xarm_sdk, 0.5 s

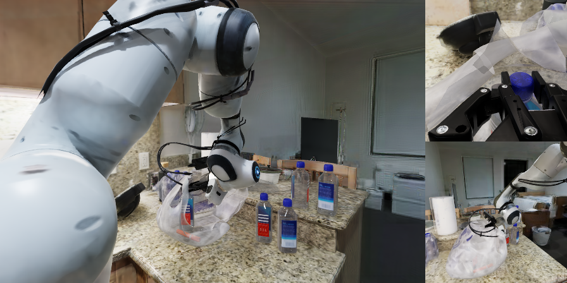R 563 331 180, 4 95 -32, 100 -5 -1, 30. Camera -67 -265 435, 81 59 -7, 59 -81 -1
arm.set_servo_cartesian([563.2, 331.0, 180.3, -178.4, -71.2, 85.7])
arm.set_gripper_position(292)

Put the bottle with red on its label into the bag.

arm.set_servo_cartesian([564.6, 332.3, 179.1, -178.4, -71.2, 86.4])
arm.set_gripper_position(0)
